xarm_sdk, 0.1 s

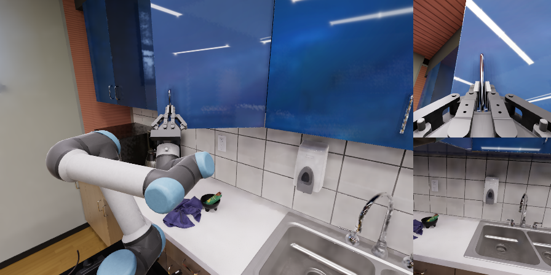R 289 59 648, 50 50 71, 71 -70 0, 8. Camera -179 -533 751, 72 64 -27, 66 -75 0
arm.set_servo_cartesian([288.9, 58.7, 647.5, -0.4, -44.6, -134.6])
arm.set_gripper_position(78)

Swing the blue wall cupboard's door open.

arm.set_servo_cartesian([273.5, 42.7, 647.6, 0.2, -44.9, -131.4])
arm.set_gripper_position(0)
